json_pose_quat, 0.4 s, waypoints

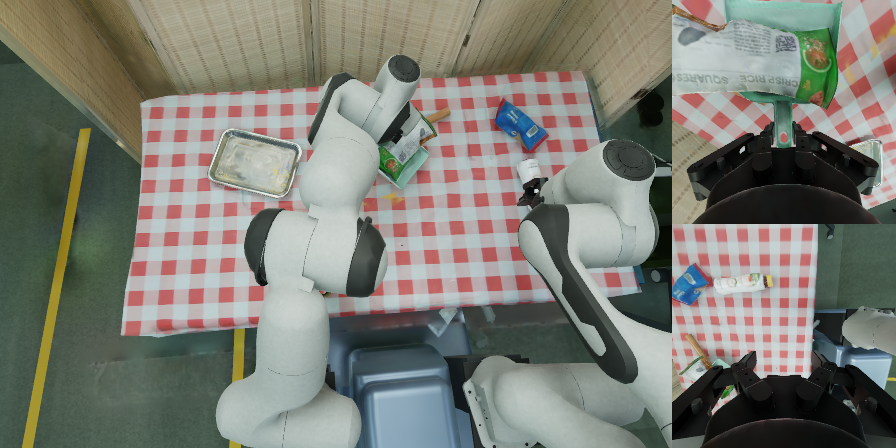R 334 -255 305, 1 0 -100, -100 1 -1, 85. L 676 25 105, 10 12 -99, -75 66 0, 26. Camera 102 161 1175, 29 -2 -96, -7 -100 0
{"right": {"position": [0.334, -0.255, 0.305], "rotation": [0.007, -0.704, 0.710, -0.003], "gripper": 0.085}, "left": {"position": [0.676, 0.025, 0.105], "rotation": [0.072, -0.412, 0.908, 0.035], "gripper": 0.026}}

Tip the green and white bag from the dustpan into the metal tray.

{"left": {"position": [0.677, 0.027, 0.104], "rotation": [0.073, -0.409, 0.909, 0.035], "gripper": 0.000}}
